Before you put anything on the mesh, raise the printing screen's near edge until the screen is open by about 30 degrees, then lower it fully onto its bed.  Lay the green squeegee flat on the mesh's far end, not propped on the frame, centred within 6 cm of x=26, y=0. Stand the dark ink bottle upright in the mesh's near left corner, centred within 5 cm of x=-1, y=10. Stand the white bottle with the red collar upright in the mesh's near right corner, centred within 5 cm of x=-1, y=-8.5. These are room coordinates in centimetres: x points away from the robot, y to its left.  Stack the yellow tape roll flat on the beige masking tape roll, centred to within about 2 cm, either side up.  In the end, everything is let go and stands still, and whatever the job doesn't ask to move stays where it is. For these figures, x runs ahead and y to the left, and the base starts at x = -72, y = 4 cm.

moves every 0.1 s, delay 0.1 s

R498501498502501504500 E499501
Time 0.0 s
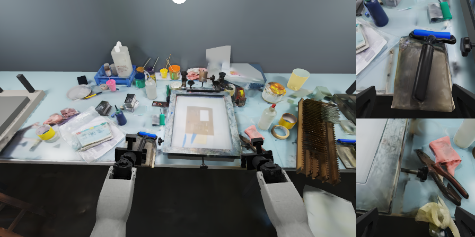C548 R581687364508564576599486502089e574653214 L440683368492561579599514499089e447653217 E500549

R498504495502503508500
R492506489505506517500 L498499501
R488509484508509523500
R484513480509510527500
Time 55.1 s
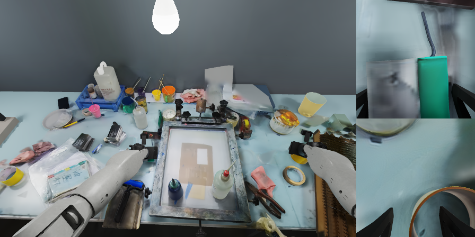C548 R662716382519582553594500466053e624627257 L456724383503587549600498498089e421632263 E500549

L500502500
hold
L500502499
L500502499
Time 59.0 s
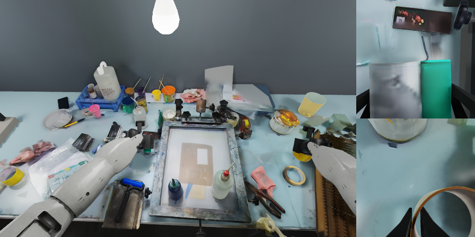C548 R657704379518582555595500469010e631628246 L454695383501588548600499499083e410628260 E500549

R486503475499496500492 L530476501501517500490e482476517
R486502475500496500492 L543486504501524500490
R486502475500496500492 L548488510502527501490
R486503474499496499492 L555491511502529501490
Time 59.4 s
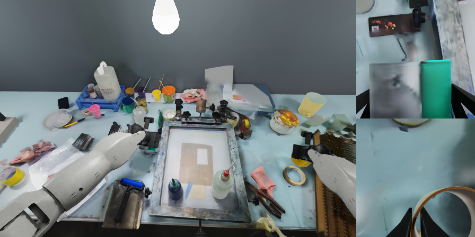C548 R651704370514582555597500474010e635629236 L467688381514588545596499472083e405621265 E500549

R485502475499497499492 L557493510501529500490e510473541
R485501476500496500492e513494477 L557493510502529500490e514471543
R484502477500496500492e514493478 L558492512502532501490e521470546
R489499477500496499492 L563491513503535501490e530471548
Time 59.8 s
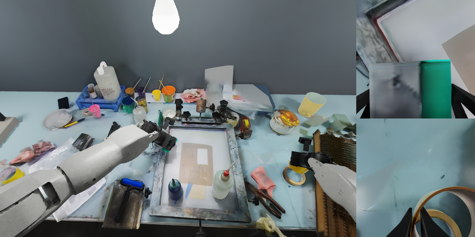C548 R644704361511582556598501479010e638629226 L488689380531588535578498438083e409613278 E500549

R486501477500496499492 L570490513503536500490e540472549
R486505479500497500492 L574490511502537500490e549475548
R490507483500498500492 L574490511502536500490e557479544
R496509491 L563496511502529500490e556488533
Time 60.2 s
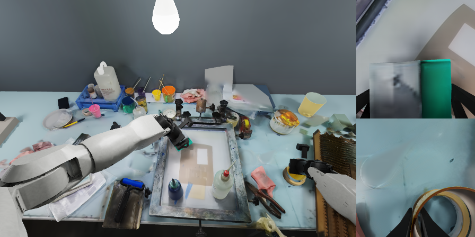C548 R638705353509583555599500484010e641627219 L509690381543588519544498410083e420605292 E500549

R500510497 L551503509502523500490e553496523
R500509500 L528516505502512501490
R500507502 L512525501501504500490
R498504503 L500526498
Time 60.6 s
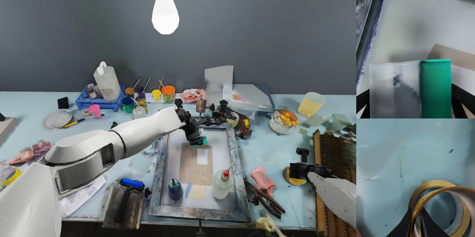C548 R640708350510583555599499484010e641627218 L528690384549587510518501402083e438603300 E500549

R498503503 L495523498
R497502502 L499512499
R497502502 L501505501
R498501502501500500532 L504500502500501500514e506505498
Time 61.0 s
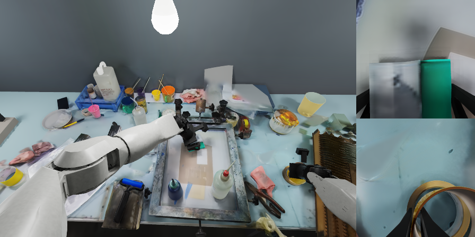C548 R639709350510583555599499484010e641627218 L524699383547588509520499402083e441606299 E500549

R498500502501500500532 L504499501500501500508e505505498
R498500502501500500525 L504501499500500500507
R498501502500500500506 L500504498
L500502499
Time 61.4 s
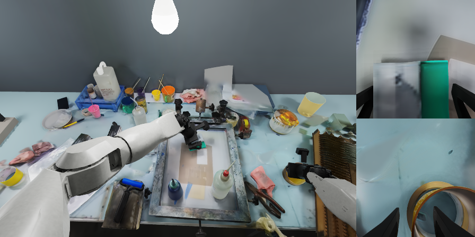C548 R639709351510582556599499484039e641627218 L526698384548587509519500402089e442607298 E500549

hold
hold
R500492495 L496491499
R499484492 L491482498
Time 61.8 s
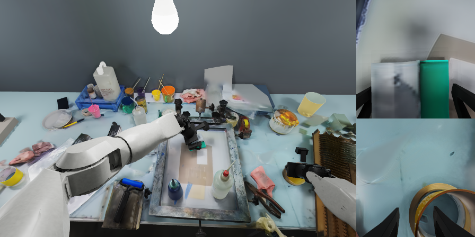C548 R639708352510582556599499484039e641627218 L525698384548587509519500402089e440607298 E500549

R496471486 L482468497
R502464481 L471457500
R503471483 L472463504
R500483487 L479475504
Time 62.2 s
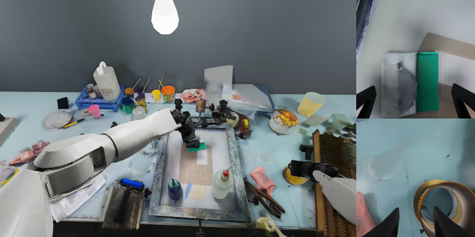C548 R637696348510581557599500484039e645624213 L521687381548587508518500402089e431603298 E500549

R501494492 L491490501
R499502494e505494497 L500498496
R499503496e504496499 L503501496
L501502498
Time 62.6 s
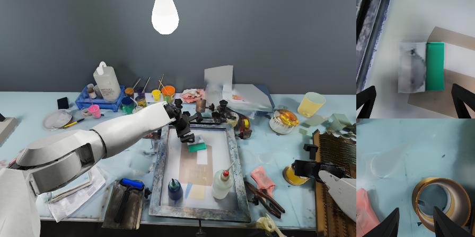C548 R637694345509582556599500484039e647622211 L516681384548587510519501402089e426600298 E500549

R502499499 L501502498
R503498500
hold
hold
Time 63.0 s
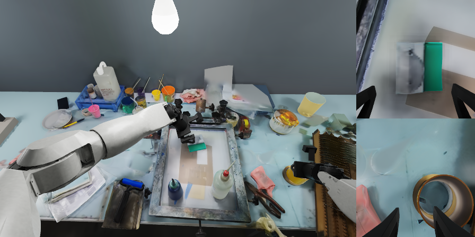C548 R637694345509582556599499484039e648621211 L516682383548587510519501402089e426600298 E500549

hold
hold
hold
hold
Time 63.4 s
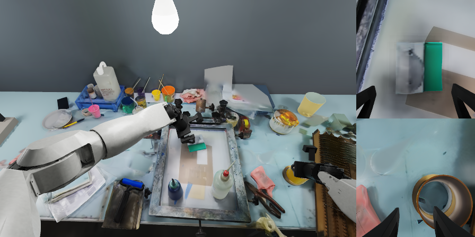C548 R637694345510582556599499484039e648621211 L516682383548587510519501402089e426600298 E500549

hold
hold
hold
hold
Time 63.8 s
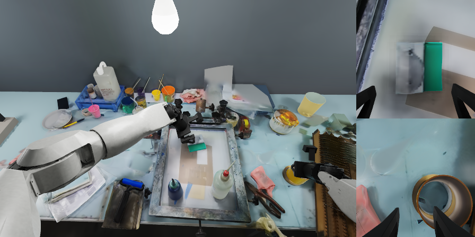C548 R637694345509582556599499484039e648621211 L516682383548587510519501402089e426600298 E500549

hold
hold
hold
hold
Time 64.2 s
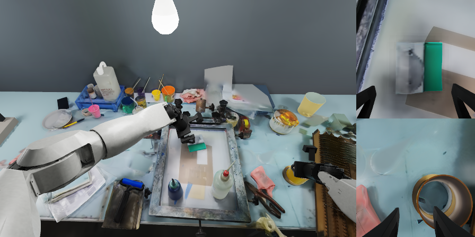C548 R637694345509583556599499484039e648621211 L516682383548587510519501402089e426600298 E500549

done
